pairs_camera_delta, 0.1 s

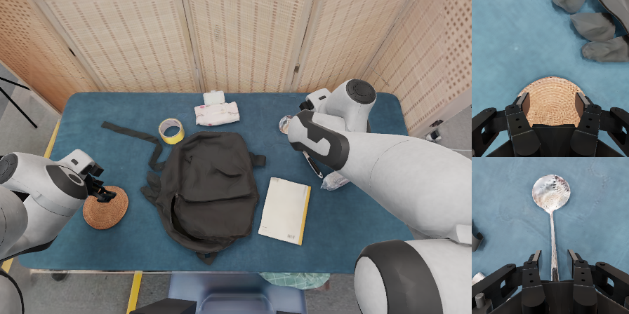R 253 -71 876, -7 23 97, 90 -41 16, 33. L -430 106 837, 14 25 96, 79 55 -26, 58. Camera 888, -1 -41 -91

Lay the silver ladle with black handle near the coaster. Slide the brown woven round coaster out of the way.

R: position x=-2 y=-6 z=+12 rotation rx=-0.5 ry=-1.8 rz=-1.9 grip=+1 | L: position x=-3 y=+0 z=+4 rotation rx=+0.1 ry=-0.2 rz=+0.3
